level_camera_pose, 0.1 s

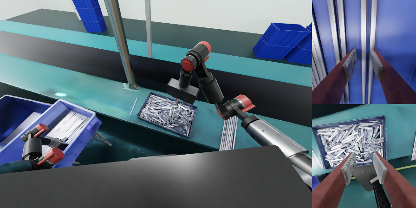R 139 493 366, 11 97 19, 86 0 -51, 30. L -687 870 216, 5 99 11, 93 -1 -36, 25. Base. Head -6 54. Camera 743, 0 81 58, 100 0 0
R535623341511597519586500449030 L328718304505599511593499464025 B500500500 E500500

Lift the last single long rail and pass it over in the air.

R535623341511597519586501449030 L328708305505599512593500464026 E500499
